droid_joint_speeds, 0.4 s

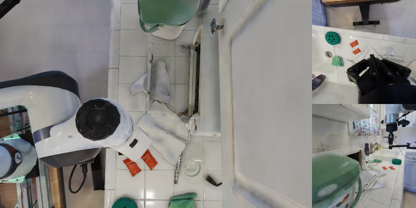R joints 0 -14 4 -145 -4 130 9, 434 12 217, -1 -8 -100, 7 99 -8, 4. Camera 528 6 954, 2 10 -99, 98 -18 0

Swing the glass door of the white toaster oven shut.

[0.06, 0.19, 0.06, -0.13, 0.12, 0.56, 0.19, 1.00]
